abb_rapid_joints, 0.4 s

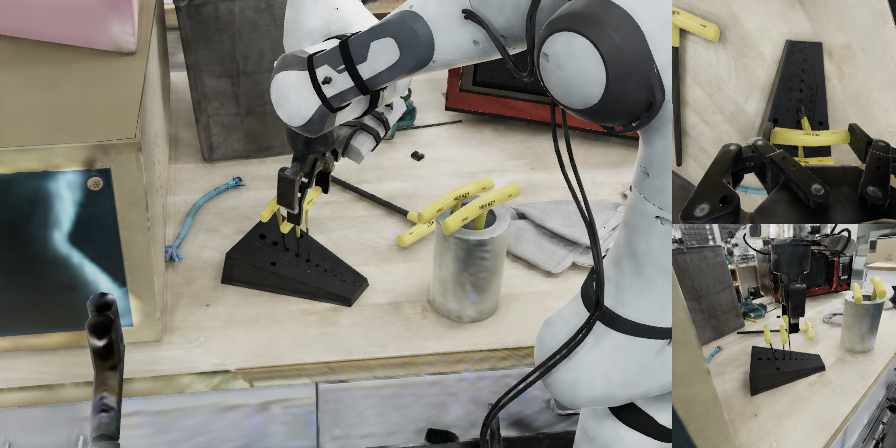R joints 12 1 23 -129 2 134 -24, 440 312 134, 4 5 -100, -82 57 0, 79. Camera -706 421 996, 78 -10 -61, -13 -99 0
MoveAbsJ [11.5,0.6,23.4,-129.3,1.7,133.6,-23.6], vmax, fine, tool0;
g_MoveTo 78.6;

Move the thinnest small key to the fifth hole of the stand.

MoveAbsJ [11.5,1.5,23.4,-129.4,1.3,134.5,-23.3], vmax, fine, tool0;
g_MoveTo 38.9;
